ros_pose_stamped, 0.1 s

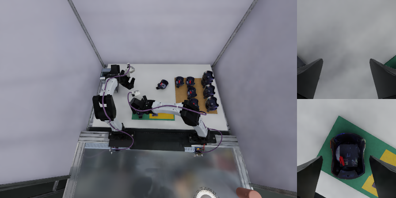R 212 180 86, 58 37 -73, 50 -87 -4, 87. L 400 272 144, 53 -44 -72, -64 -77 0, 86. Camera -182 57 966, 47 5 -88, 4 -100 -3
right_pose: {position: {x: 0.2120, y: 0.1797, z: 0.0861}, orientation: {x: -0.900, y: -0.233, z: -0.349, w: 0.114}}
right_gripper: {position: 0.0865}
left_pose: {position: {x: 0.4005, y: 0.2716, z: 0.1443}, orientation: {x: 0.873, y: -0.313, z: 0.351, w: 0.128}}
left_gripper: {position: 0.0862}

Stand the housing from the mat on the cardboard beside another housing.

right_pose: {position: {x: 0.2105, y: 0.1778, z: 0.0745}, orientation: {x: -0.903, y: -0.240, z: -0.340, w: 0.108}}
right_gripper: {position: 0.0874}
left_pose: {position: {x: 0.4006, y: 0.2717, z: 0.1444}, orientation: {x: 0.873, y: -0.313, z: 0.351, w: 0.128}}
left_gripper: {position: 0.0872}
